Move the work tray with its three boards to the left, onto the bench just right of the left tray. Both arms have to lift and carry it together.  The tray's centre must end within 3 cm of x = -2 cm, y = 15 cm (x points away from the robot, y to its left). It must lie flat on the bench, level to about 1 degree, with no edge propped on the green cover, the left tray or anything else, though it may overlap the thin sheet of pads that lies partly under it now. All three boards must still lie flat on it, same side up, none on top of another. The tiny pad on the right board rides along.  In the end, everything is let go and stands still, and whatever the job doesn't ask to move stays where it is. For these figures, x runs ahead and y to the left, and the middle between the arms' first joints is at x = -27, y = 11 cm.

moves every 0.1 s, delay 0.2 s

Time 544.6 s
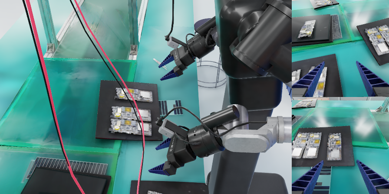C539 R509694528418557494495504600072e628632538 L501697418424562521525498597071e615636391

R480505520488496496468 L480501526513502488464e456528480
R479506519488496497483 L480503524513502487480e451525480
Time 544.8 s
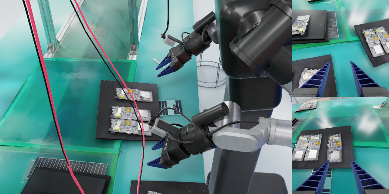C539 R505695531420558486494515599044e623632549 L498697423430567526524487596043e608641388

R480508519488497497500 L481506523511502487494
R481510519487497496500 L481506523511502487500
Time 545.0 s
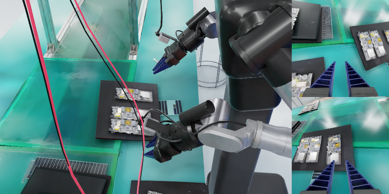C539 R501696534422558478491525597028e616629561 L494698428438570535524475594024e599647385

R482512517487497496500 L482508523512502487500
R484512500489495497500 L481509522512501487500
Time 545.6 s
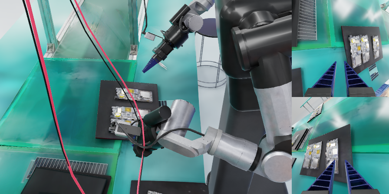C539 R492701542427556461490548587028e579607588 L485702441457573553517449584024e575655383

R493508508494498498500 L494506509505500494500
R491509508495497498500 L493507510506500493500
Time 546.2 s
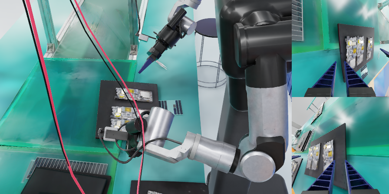C539 R488705545431552450489561579028e564607587 L481706447468571563510437577024e564657385

R496505503498499499500 L497504505503500497500
R497505501498499499500 L498504504503500497500
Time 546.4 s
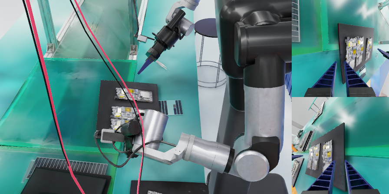C539 R487707546432551448489563577028e563609587 L480707448470570564508435575024e562657385

R498504501497499500500 L498504503502500497500
R498504501 L498504503502500497500
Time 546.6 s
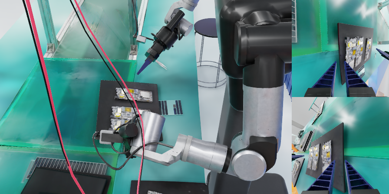C539 R486708546433551447489564576028e561610586 L479708449471569566507433574024e560657386

R498505501498500499500 L499504504502501498500
R498504500497499499500 L499504504502501498500
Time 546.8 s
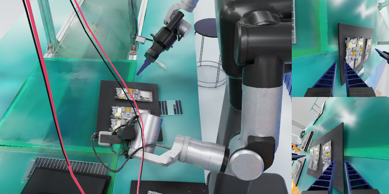C539 R486708547433550446489566575028e560611586 L479709450473569567506432573024e559657386

R499502501 L499503503
hold
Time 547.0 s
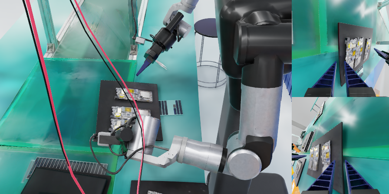C539 R486709546433549444489568573028e560612585 L479710451474568568505431572024e558657387

hold
hold
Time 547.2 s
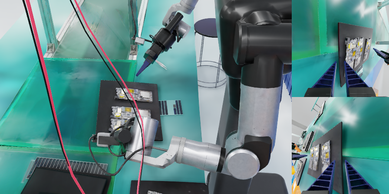C539 R485709547433549444489568573028e559613585 L478710451474568568505430572024e558657387

hold
R499504495 L501505505
R499509490 L500509510
R499511488 L499511512
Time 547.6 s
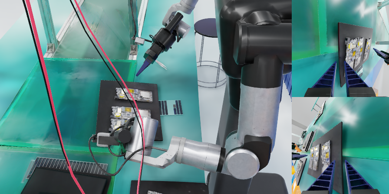C539 R485710546434549444488568573028e559614584 L479711451474568568505430572024e557657388

R500510491 L498509510
R499508494 L499508508
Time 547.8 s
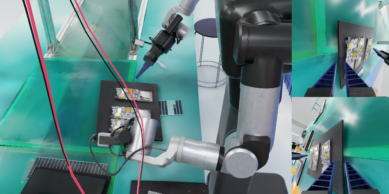C539 R485712543434549443488568573028e559615584 L479713454475568568505430571024e557658389

R499506497 L499505505e497498496
R499505498 L499504504e497498494
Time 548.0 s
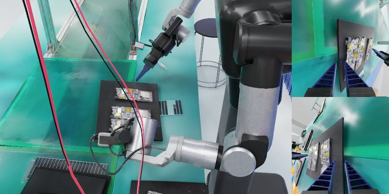C539 R485713542434549443488568573028e558617583 L478714455475568568505430571024e557658390

R500505497 L499504503
R500505496 L499504504
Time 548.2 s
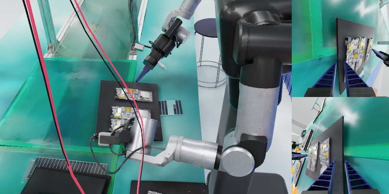C539 R485714541434549443488568573028e558618583 L478715456475568569505430571024e556658390

R500504497 L498504504
R499503499 L498503503
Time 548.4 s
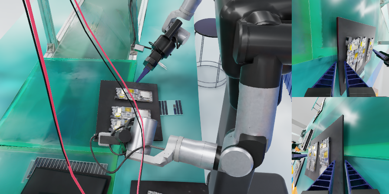C539 R485715540434549443488568573028e558618582 L478716457475568569505430571024e556658390

R499503499 L499502503
R500504498 L499503503e498498496
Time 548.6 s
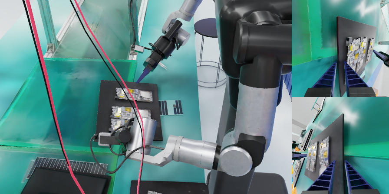C539 R485716540434549443488568573028e558619582 L478717458475568569505430571024e555658390

R500503499500501500472 L499502502500499500477e497498494
R500502501500501500472 L499501500500499500477
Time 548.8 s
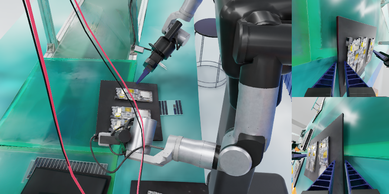C539 R485716539434549443488568573028e558620582 L478717459475568569505430571024e555658390

R499500500500500500483 L499500500500500500485
R499500500500500500484 L499500500500500500486
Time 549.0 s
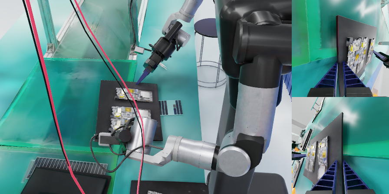C539 R485717539434549444488568573016e558620582 L478717458474568568504430571015e555657389

R499500500500500500484 L499500500500500501486
R500500500500500500484
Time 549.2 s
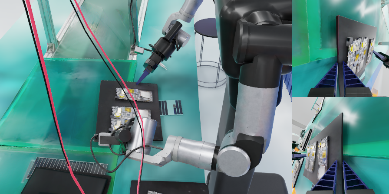C539 R485717539434549444489568573016e558620582 L478717459475568568504430571015e555657389

hold
hold
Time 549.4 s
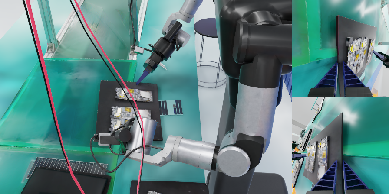C539 R485717539434549444489568573016e558620582 L478717459474568568505430571015e555657389

hold
R501496498 L501496498
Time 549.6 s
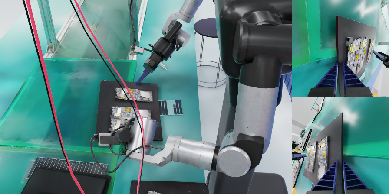C539 R485717539434549444489568573016e558620582 L478717459474568568505430571015e555657389

R503491496 L503491496
R510489488 L509489489500501499490
R517489482500501499490 L514489483
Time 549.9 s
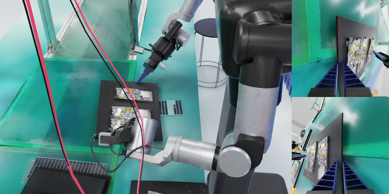C539 R485715539434549444488567573016e559618583 L478716458474568568505430571015e556657388

R523492476499502498490 L517492477500502498490
R525493474499503498490 L518493475500502497490
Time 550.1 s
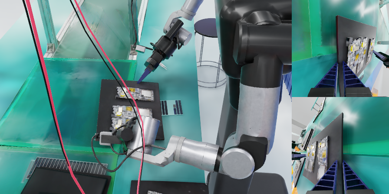C539 R488713535434550444489567573016e562616584 L481714455475568569505430571015e558656385

R520495479499502498490 L514496480
R519496479499502497490 L513497481499502498490
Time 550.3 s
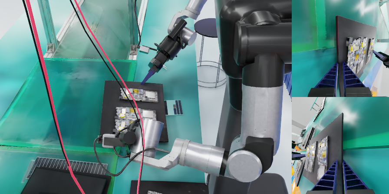C539 R493712530433550446491567573016e566615585 L485712450477569569505430571015e560655382

R522497476499502498490 L516497477500502498490
R524498475498502497490 L518498476500502498490
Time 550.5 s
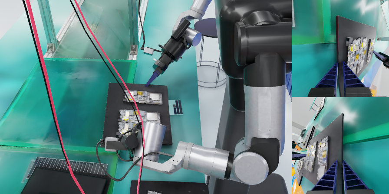C539 R496711527433552446493567574016e570616586 L487712446479569569505430571015e562654379

R524500475499503497490 L518501476499502497490
R524500473499503498490 L517501475499503497490
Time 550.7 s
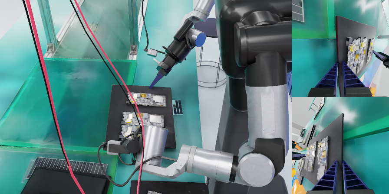C539 R502711522434552447495568573016e576617585 L491711441481569569505430571015e564652376

R524501474498503498490 L517502476500503498490
R522502476499502498490 L517504477500502498490
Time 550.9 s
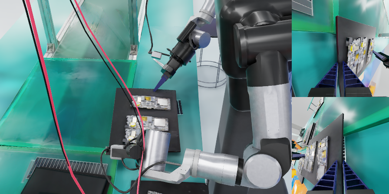C539 R507711517433554448498568573016e583620583 L494712436483570569505431572015e566651373

R521503478499502498490 L517505479
R518502480499502498490 L515504482500501498490
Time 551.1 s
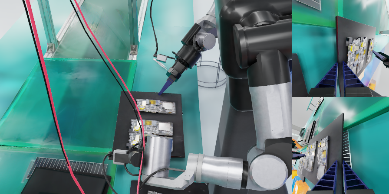C539 R511712512433554449499568573016e590623580 L497712432485570569506430572015e568649371

R510501488 L509503489
R507502491 L507504491
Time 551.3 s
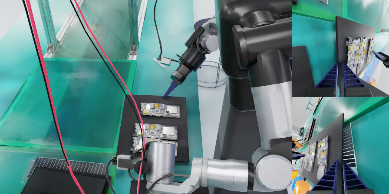C539 R515713508434555450501568573016e596626577 L500713428486571569506431572015e570648370

R507504491 L508505491
R508505490499501500490 L509506491500500498490
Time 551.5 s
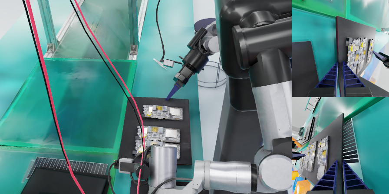C539 R516713506433555450501568573016e599627575 L501714426486571570506430572015e571648369

R506503492 L507504493
R506503493 L506503494
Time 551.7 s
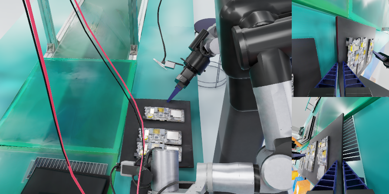C539 R518715504433555450502569573016e601629573 L503715425487571569505431572015e572647369

R504501495 L504502496
R503502497 L503503498
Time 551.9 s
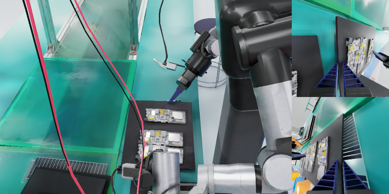C539 R519715503433555450502569573016e602629572 L504716423487571569505431572015e573647369

R502503497 L503504498
R502505497 L503505498
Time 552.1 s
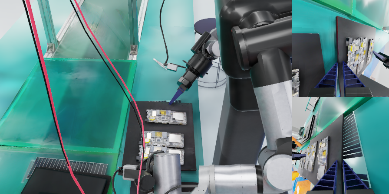C539 R519716503433555450502569572016e602630571 L504716423487571569505431572015e573647369

R501505497 L502505498
R500504498 L502504499
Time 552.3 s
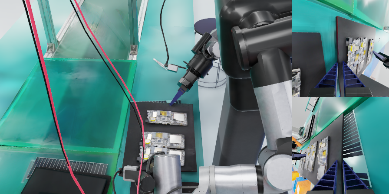C539 R520717502433555450503569572015e602630571 L505717422488571569505431572015e573647369

R500502499 L501502500
hold
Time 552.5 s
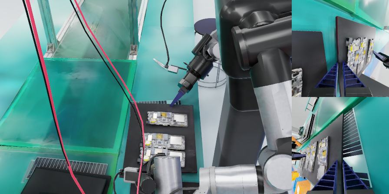C539 R520718502433555450503569572015e602631571 L505718422488571569505431572015e573647369

hold
hold
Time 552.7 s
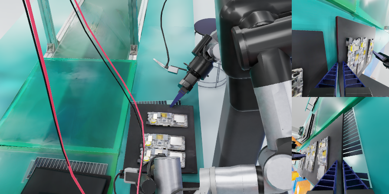C539 R520718502433555450502569572015e602631571 L505718422488571569505431572015e573647369

R500499500500500500514 L500499499500500500514
R500498501 L500499499
R500497502500500500507 L500498497500501500507
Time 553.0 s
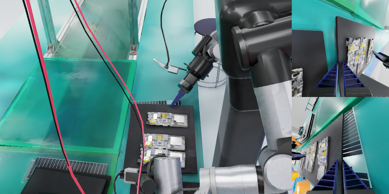C539 R520718502433555450502569572017e602631571 L505718422488571569505431572016e573647369

R501498504 L500497496
R501497505 L500496495
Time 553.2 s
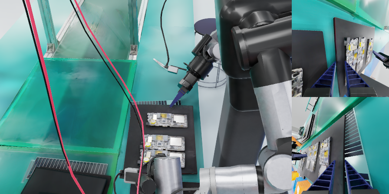C539 R520717502433555450502569572027e602631571 L505718422488571570505430572026e573647369

R500495505 L501495495
R500489506500501499505 L501490493500500500505
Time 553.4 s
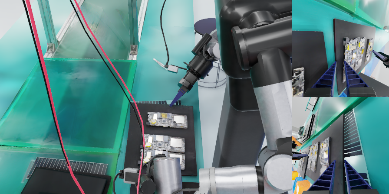C539 R520717503433555450502569573025e601630572 L505717421488571570505430572024e573647368

R501485508500501499505 L501485491500500499505
R502476511 L500476488
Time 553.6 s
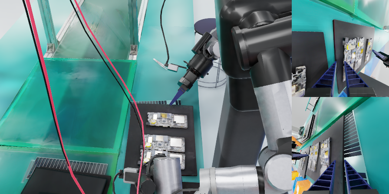C539 R520715504433555450502569573026e602628573 L505715420488571570506430571026e573646367

R502470513 L499469487
R501480508 L500480491
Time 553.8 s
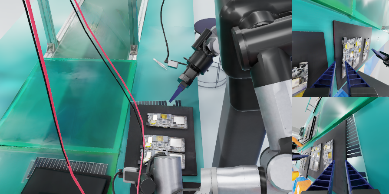C539 R520710506433555450502569573029e604625574 L505711418488571570505430571029e574644365

R501494503 L501494496
R502501501 L502500499
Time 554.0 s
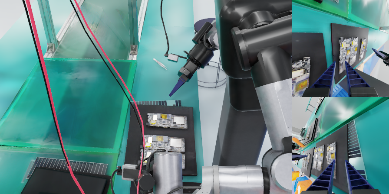C539 R520705508433555450502569573029e605622575 L504706416488571570505430572029e574642364

R502501501
R502501501
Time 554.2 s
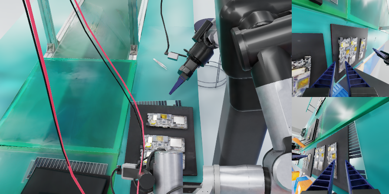C539 R520705508433555450502569573029e605621575 L505706416488571570505430572029e574642364

hold
hold
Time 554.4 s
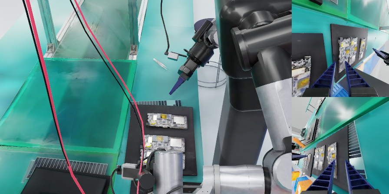C539 R520705508433555450503569573029e605621576 L505706416488571570505430572029e574642364

hold
hold
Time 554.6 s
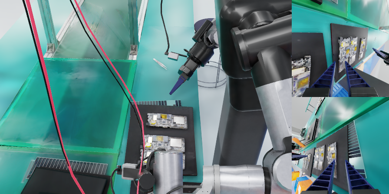C539 R520705508433555450503569572029e605621576 L505706416488571570505430572029e574642363

hold
hold
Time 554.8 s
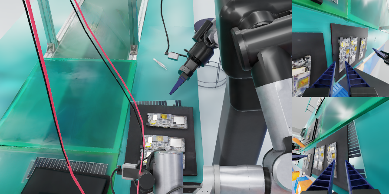C539 R520705508433555450503569573029e605621576 L505706416488571570505430572029e574642363

hold
hold
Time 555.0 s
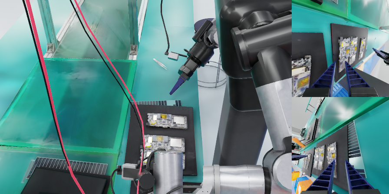C539 R520705508433555450503569572029e605621576 L505706416488571570505430572029e574642363

hold
hold
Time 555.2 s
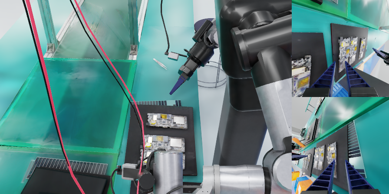C539 R520705508433555450503569572029e605621576 L505706416488571570505430572029e574642363

hold
hold
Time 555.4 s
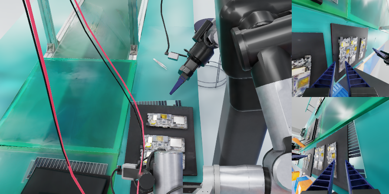C539 R520705508433555450503569572029e605621576 L505706416488571570505430572029e574642363

hold
hold
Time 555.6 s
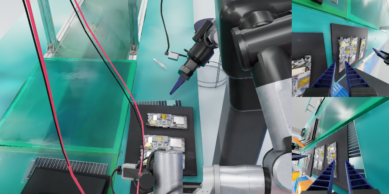C539 R520705508433555450503569572029e605621576 L505706416488571570505430572029e574642363

done
